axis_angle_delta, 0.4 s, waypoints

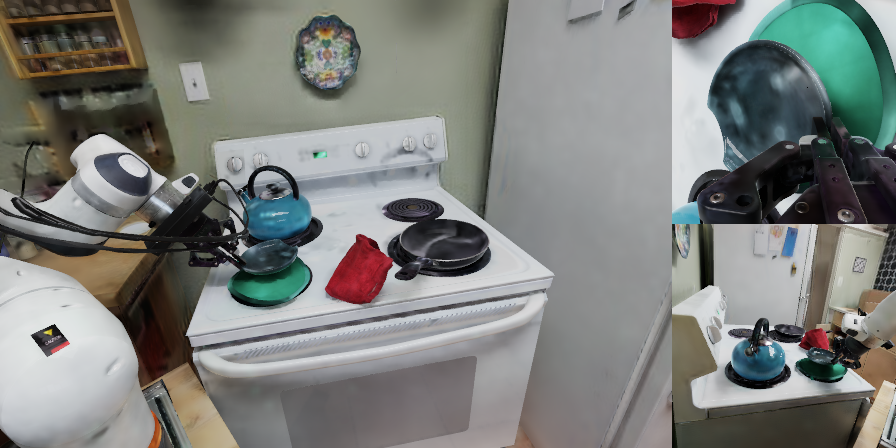R 294 229 71, 51 -29 -81, -80 18 -57, 8. Camera 73 -405 443, 56 71 -43, 76 -65 -9

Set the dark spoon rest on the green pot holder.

position: -0.6 -0.6 -2.2; rotation: 0.26 -0.13 -0.96 1.7; gripper: 0.0
